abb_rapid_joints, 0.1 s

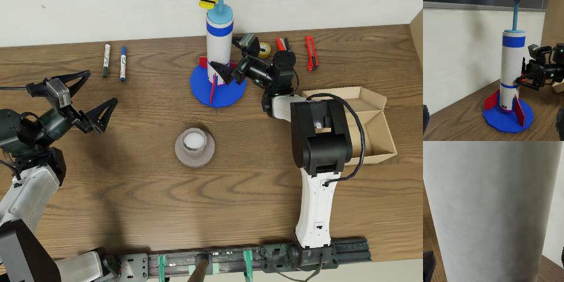R joints 3 133 78 58 -51 -1, 565 -91 170, 59 81 2, 81 -59 2, 95. L joints 16 86 43 49 66 -5, 395 210 288, 66 -75 2, -75 -66 0, 93. Camera 54 -25 835, 34 -2 -94, -7 -100 0
T_ROB_R: MoveAbsJ [3.4,133.2,77.7,58.3,-51.0,-0.6], vmax, fine, tool0;
T_ROB_R: g_MoveTo 94.7;
T_ROB_L: MoveAbsJ [16.3,85.8,42.6,48.7,66.1,-4.6], vmax, fine, tool0;
T_ROB_L: g_MoveTo 93.1;

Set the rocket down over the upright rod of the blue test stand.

T_ROB_R: MoveAbsJ [0.1,130.3,72.7,61.0,-54.1,-0.4], vmax, fine, tool0;
T_ROB_R: g_MoveTo 95.0;
T_ROB_L: g_MoveTo 94.1;
